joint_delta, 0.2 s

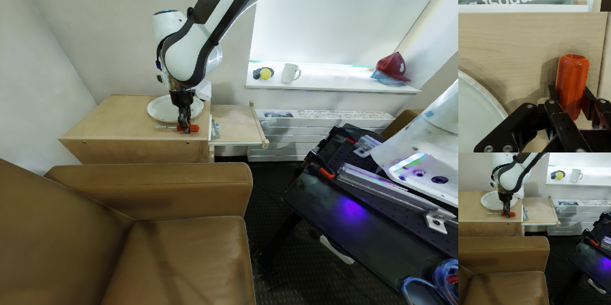R joints 30 55 0 -85 0 140 -22, 609 352 55, -1 0 -100, -77 63 1, 30. Camera 153 573 424, 48 -50 -72, -68 -73 6

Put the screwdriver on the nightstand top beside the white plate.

R500500500500500500499521
